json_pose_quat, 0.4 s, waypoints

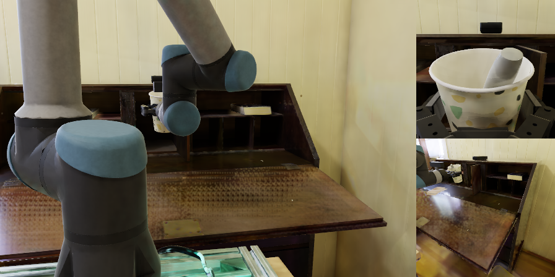R 528 -113 189, 100 8 0, 8 -100 0, 78. Camera -480 -62 280, 97 -17 -18, -18 -98 0
{"arm": {"position": [0.528, -0.113, 0.189], "rotation": [0.029, -0.707, -0.030, -0.706], "gripper": 0.078}}

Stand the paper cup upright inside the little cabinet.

{"arm": {"position": [0.526, -0.096, 0.193], "rotation": [0.024, -0.709, -0.020, -0.705]}}
